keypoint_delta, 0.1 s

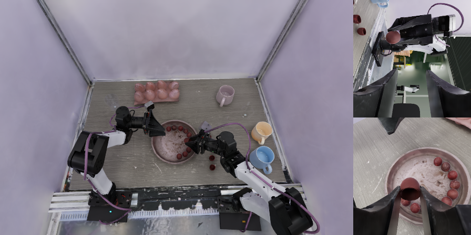R 63 824 353, -86 21 47, 50 13 85, 30. L -63 786 389, 100 0 -5, 0 -100 0, 46. Camera 1002, 0 86 50, 100 0 0

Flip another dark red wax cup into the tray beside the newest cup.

R480488510495450491481441483 L510498502500505498500496496
